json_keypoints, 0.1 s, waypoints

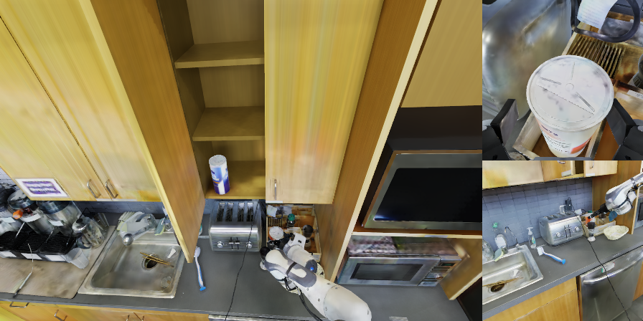R 744 -34 168, 78 35 -51, 41 -91 0, 87. Camera -2 37 1286, 79 9 -61, 6 -100 -7
{"arm": {"points": [650.2, -76.5, 230.2, 721.9, 14.6, 168.7, 765.8, -82.5, 168.2]}}

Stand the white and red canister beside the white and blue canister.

{"arm": {"points": [666.4, -73.0, 217.5, 738.9, 18.1, 156.5, 782.4, -80.0, 156.1]}}
